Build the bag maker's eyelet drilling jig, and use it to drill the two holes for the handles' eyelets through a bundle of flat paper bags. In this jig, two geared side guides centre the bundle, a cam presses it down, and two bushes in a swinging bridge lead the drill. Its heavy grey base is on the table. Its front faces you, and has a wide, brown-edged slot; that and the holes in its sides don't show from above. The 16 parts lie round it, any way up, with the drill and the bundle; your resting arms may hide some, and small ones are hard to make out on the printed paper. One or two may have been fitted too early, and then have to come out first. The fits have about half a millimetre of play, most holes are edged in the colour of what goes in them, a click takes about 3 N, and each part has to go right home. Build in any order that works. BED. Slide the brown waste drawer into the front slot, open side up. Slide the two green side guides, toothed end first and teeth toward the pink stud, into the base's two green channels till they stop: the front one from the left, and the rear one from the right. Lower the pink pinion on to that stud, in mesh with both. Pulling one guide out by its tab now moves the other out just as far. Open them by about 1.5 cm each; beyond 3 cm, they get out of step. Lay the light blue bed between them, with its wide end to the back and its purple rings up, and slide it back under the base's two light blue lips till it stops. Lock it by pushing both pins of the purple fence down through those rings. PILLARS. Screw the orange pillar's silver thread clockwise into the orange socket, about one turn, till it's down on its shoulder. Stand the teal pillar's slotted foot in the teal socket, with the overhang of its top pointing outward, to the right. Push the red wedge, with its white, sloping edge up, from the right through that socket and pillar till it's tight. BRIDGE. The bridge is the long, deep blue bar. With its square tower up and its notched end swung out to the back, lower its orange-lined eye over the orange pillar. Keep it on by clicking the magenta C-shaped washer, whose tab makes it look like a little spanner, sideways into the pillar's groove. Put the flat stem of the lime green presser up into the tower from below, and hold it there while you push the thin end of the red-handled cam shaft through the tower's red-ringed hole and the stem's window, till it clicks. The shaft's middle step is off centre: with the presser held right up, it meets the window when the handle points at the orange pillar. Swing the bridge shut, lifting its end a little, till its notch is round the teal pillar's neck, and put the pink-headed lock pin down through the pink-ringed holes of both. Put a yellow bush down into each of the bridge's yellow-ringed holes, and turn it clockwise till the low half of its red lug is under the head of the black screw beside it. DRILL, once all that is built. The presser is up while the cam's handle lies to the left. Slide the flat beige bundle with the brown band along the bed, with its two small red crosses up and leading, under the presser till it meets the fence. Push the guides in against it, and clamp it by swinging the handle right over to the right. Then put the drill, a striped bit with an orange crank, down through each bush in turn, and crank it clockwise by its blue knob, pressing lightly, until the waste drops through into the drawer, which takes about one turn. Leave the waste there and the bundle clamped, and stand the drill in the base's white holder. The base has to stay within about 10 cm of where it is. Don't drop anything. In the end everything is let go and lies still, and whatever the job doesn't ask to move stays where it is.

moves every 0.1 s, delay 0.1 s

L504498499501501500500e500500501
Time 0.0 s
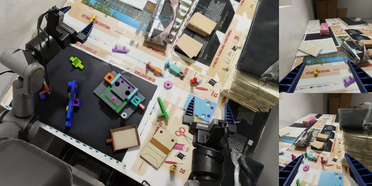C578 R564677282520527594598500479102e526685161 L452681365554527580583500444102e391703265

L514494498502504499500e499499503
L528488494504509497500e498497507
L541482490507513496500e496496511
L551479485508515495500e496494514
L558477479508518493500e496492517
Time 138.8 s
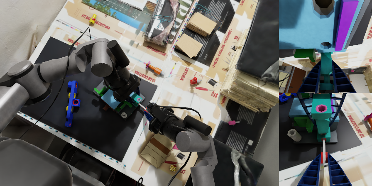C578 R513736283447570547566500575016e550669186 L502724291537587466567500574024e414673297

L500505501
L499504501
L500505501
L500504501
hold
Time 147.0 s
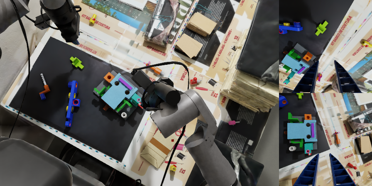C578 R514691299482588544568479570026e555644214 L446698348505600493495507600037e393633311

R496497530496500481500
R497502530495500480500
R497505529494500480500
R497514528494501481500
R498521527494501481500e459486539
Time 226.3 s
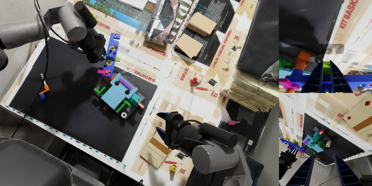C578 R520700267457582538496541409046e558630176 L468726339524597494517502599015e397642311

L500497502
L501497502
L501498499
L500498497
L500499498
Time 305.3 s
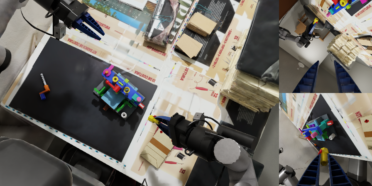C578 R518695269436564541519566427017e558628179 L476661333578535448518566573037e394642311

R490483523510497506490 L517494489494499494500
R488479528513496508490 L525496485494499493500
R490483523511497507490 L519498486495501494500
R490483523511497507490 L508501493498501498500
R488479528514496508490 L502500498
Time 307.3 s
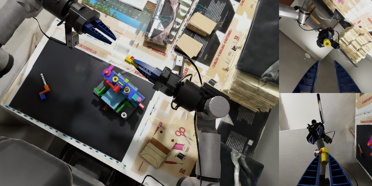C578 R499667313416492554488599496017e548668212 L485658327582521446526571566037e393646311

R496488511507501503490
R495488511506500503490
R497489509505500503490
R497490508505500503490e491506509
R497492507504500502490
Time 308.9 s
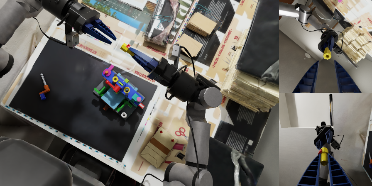C578 R496661321418479553481598510017e541672221 L485658327582521446526571566037e393646311

hold
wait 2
L507501496499500501500
L513502493498500502500
L513503492
L511503493
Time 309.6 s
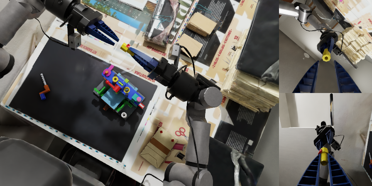C578 R496661321418478553481598510017e541672221 L488658326582521446524572565037e394647310

L509503494
L508503493
L507503494
L506502494
L504502496
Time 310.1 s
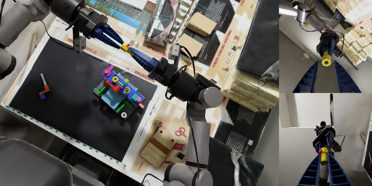C578 R496661321418478553481598510017e541672221 L492659324582521446524572565037e395648310

L504502496
L506503496
L504502496500500501474
L502501498500500501474
L500501500500500500484
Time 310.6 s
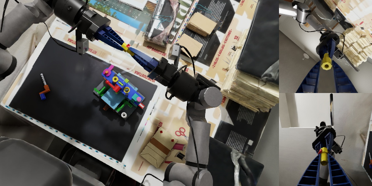C578 R496661321418478553481598510017e541672221 L494660322581521446524572565026e395648310

L500501500500501500487
L500501500500501500487
L500500500500500500487
hold
hold
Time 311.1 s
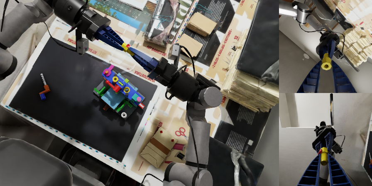C578 R496661321418478553481598510017e541672221 L493660322581522446524572565025e395648310

hold
hold
R500500500500500500514
R500500500500500500512
R500500500500500500509
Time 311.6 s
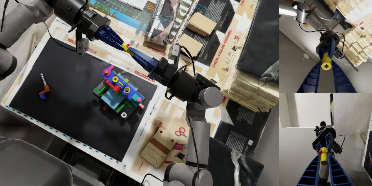C578 R496661321418478553481598510023e541672221 L493660322581521446524572565025e395648310

hold
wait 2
R507502495
R515504491
R524510485497501497500 L500505496505501504490
R527514481496500494500 L500511493510501507490
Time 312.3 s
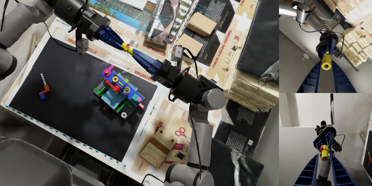C578 R500661318418479553481598510028e543671220 L493660322581523446523572566025e395647310

R525513480496500493500 L499510494510501507490
R523516481494499490500 L499512493511502508490
R523519478492498487500 L500513492513502509490
R517514485494499490500 L500508494509502506490
R516514484494499489500 L499510494510502507490
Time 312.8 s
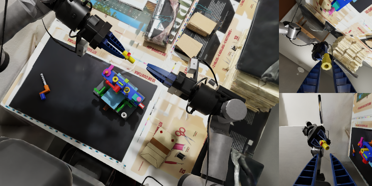C578 R512669308415497553497600500028e550665212 L494667318575543450517561578025e392643311

R517519479491498485500 L499515492513503510490
R523520477490498483500e511482488 L499515489515504512490
R521519477491497483500e508484491 L499515490515504512490
R522516478492498484500 L499515490515505511490
R523517478491498484500 L500515490514505511490
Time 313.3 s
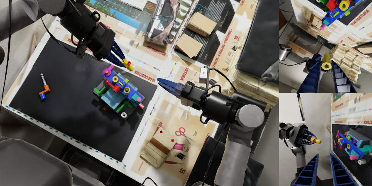C578 R522678298417528548524596486028e555657207 L493675313562567459512544589025e394636311

R522520477490497484500 L500515490514505512490
R522520477490497484500 L500515489514506512490
R523519477490498483500 L500516489513507513490
R522519477490498483500 L500516489513507513490
R521519476491497484500 L500515489513507513490
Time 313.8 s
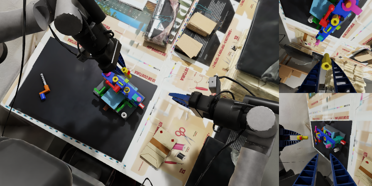C578 R534688286428558538551581472028e558647203 L492683308541587472514524596025e401629310

R522519476490497484500 L500515489512507513490
R522519476490497484500 L500516489512507513490e529496492
R521518477491497484500 L500517490512507513490
R512511485494498490500 L501510493506504508490
R503503495498499497500 L501511494506504508490
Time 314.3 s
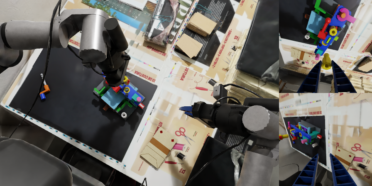C578 R544697275446580524572559463028e559641201 L492692303518598488521508597025e415625306

L499517494509505511490
L500513492506505508490
L500511497503502504490
L500512501502501503490
L500514498502501503490
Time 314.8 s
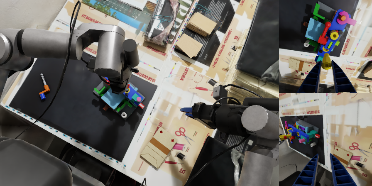C578 R545697275447581523573558463028e559640200 L492698301505600496527502596025e423625303

L500511499
L500509499501500501490
L500508499501501502490
L500508499
L500508499501501501490
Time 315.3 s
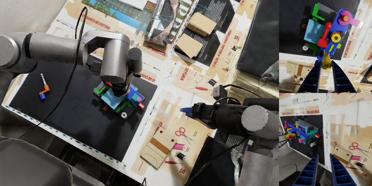C578 R545697274447581523573558463028e559640200 L492703300502600498528501596025e425627302

Re501494500 L500508500501500501490
Re501493500 L500505499
R502500499
hold
hold
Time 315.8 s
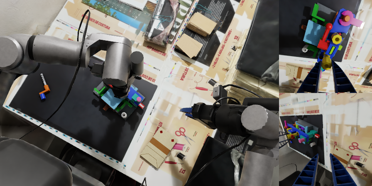C578 R545698274447582523573558463028e559639200 L492705300501600499528501596025e426628301

hold
hold
hold
hold
hold
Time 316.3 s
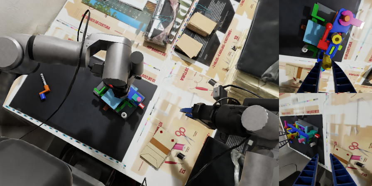C578 R545698274447582523573558463028e560638200 L492705300501600499528501596025e426628301

L501502500
L501504500
L500504500
L500504500
L500504500
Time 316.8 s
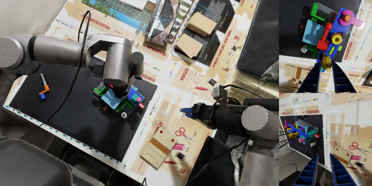C578 R545698274447581523573558463028e560638200 L492707300501600499528500596025e427629301

L500505499
L500503499
hold
hold
hold
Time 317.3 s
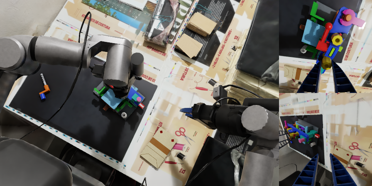C578 R545698274447581523573558463028e560638200 L492708300501600499528500596025e427630301

L500504500
L500508500
L500507500
L500506500
L500507500
L499508500
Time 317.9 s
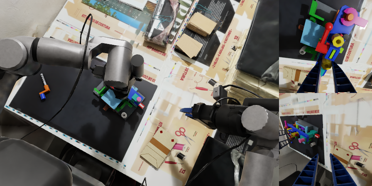C578 R545698274447581523573558463028e560638200 L492711300501600499528500596025e427631302

L500505500
L500503500
L500503500
L500502500
hold
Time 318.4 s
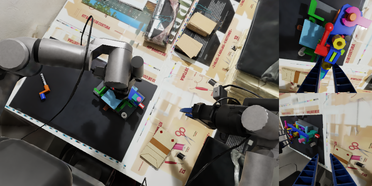C578 R545698274447581523573558463028e560638200 L492713300501600499528500596025e427632302

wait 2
L500500500500508500490
L500500500500515499490
L500500500500517499490
L500500500500517499490
L500500500500517500490
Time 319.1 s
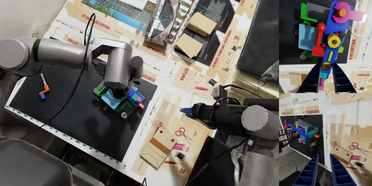C578 R545698274447581523573558463028e560638200 L492713300501600499547500588025e427633302

L500500500499517500490
L500500500499517500490
L500500500500518500490
L500500500500518500490
L500500500500517500490
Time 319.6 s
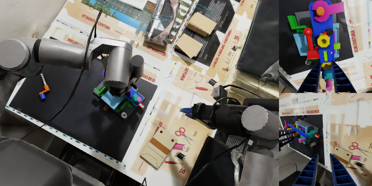C578 R545698274447581523573558463028e560638200 L492713300501600499574500568025e427633302

L500500500500517500490
L500500500500517500490
L500500500500517500490
L500500500500518500490
L500500500500510500490
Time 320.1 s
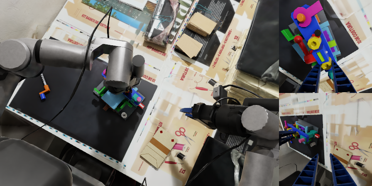C578 R545698274447581523573558463028e560638200 L492713300501600499591500541025e428634301

hold
hold
hold
R493507489497502496540 L500500500500500500515
R486515478494503492540 L500500500500500500515
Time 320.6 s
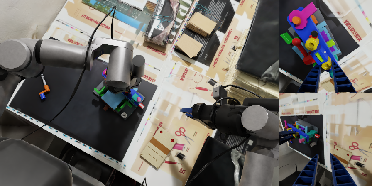C578 R544698274448582523573557462034e560638199 L492713300500600499593500536026e428634301

R484518473494501492540 L500500500500500500512
R484518473494501492540 L500492500
R483519471493503490530 L500485500
R484517473494502491515 L501483501
R483516473494502492500 L493483509500495499500
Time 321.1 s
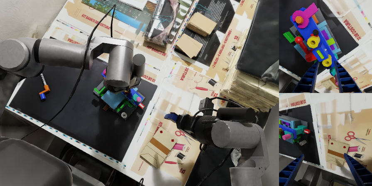C578 R537705263463591517578541453100e560632188 L492710300500600498593500536038e427632302

R483518472494503491500 L486482515499489499500
R483517473495502492500 L485483517500489500500
R483516473495502492500 L485489517500488500500
R483517472494502491500 L483493518499486499500
R482516474495501492500 L483495518499487499500
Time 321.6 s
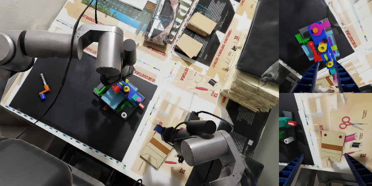C578 R529713250479597510581524446102e559627183 L485703307501600498585500552038e421629304

R483516474495502492500 L483496517499488500500
R482518472495503491500 L482497519499486500500
R482517474495502492500 L483498518499487500500
R482521478496501494500 L482498518499487500500
R485527481496501494500 L480497520499485500500
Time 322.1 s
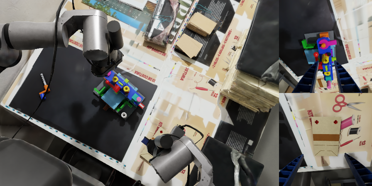C578 R522722239495600504580506440102e559630185 L477702316502600496571501571038e412628308

R486524482496501496500e500530508 L482498518500487500500
R491512490 L480498519499486500500
R496504497 L477497523499483500500
L483498518499488500500
L483498517499488500500e487505502
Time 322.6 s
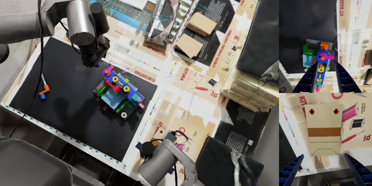C578 R518729234500600500580500439102e560639188 L467701326503600496550502586038e404627309

L478497521499484500500e485505503
L484497517499488500500
L484497516499488500500
L480497521498484500500
L483498518499488500500
